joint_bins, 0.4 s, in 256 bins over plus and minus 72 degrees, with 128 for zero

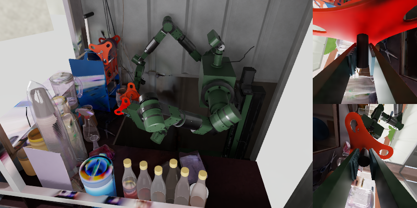R joints -135 -100 -92 98 -85 -86 -62, 481 1 235, 0 99 -14, -18 14 97, 18. L joints -43 56 85 -144 43 68 -77, 489 214 202, 83 -53 -20, -31 -14 -94, 17. Camera 185 1125 905, 11 -82 -56, -99 -14 0

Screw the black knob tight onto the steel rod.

128 128 131 127 128 131 129 0 128 128 128 128 128 128 128 0
